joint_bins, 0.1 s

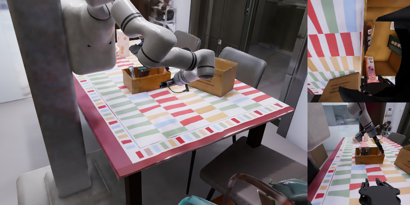R joints 12 80 -114 -67 -59 -73 73, 266 -163 139, 5 82 -57, 100 -6 0, 30. L joints -62 -93 155 97 151 70 -94, 416 97 112, 54 -3 -84, 6 100 0, 44. Camera -262 -1012 622, 42 76 -49, 88 -48 1

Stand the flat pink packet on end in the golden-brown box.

128 128 128 128 128 128 128 121 127 131 126 137 127 134 126 182
